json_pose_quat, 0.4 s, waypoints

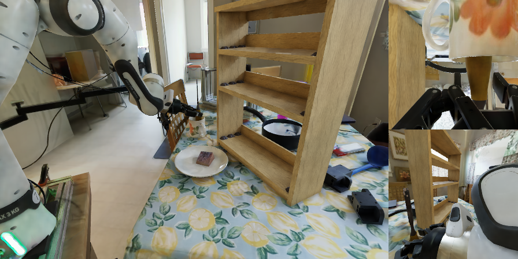R 681 331 128, 90 -10 -42, 12 99 1, 41. Camera 297 -529 490, 34 83 -43, 91 -40 -5
{"arm": {"position": [0.681, 0.331, 0.128], "rotation": [0.539, 0.051, 0.840, -0.028], "gripper": 0.041}}

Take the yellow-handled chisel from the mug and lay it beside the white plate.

{"arm": {"position": [0.682, 0.331, 0.126], "rotation": [0.529, 0.044, 0.847, -0.026], "gripper": 0.000}}
